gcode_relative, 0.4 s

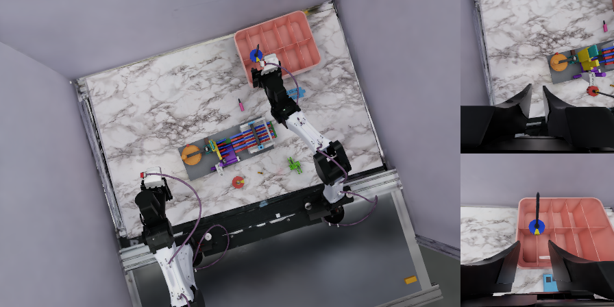R 579 -177 150, 94 2 -33, 3 -100 2, 59. L 269 296 225, 76 -11 -64, -14 -99 1, 22. Camera 228 49 1462, 5 -1 -100, -29 -96 0

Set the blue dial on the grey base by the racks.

T1 G91 G1 X0.7 Y-0.3 Z-0.5 A-0.2 B-0.2 C0.2 S59.6
T2 G91 G1 X0.0 Y0.0 Z0.0 A0.0 B0.0 C0.0 S22.0
